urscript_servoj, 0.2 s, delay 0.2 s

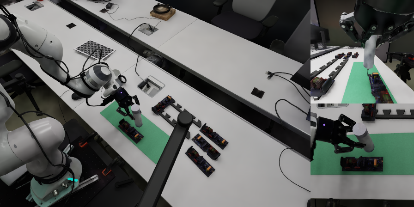R joints 77 38 -55 -140 -28 134 137, 419 -39 181, -1 -83 -56, -100 1 1, 42. Camera 145 -435 977, 41 39 -82, 69 -73 0
servoj([1.3440, 0.6678, -0.9533, -2.4415, -0.4876, 2.3399, 2.3932])
rq_move(131)

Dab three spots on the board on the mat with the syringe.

servoj([1.3095, 0.6650, -0.9580, -2.4894, -0.5178, 2.4173, 2.3754])
rq_move(250)
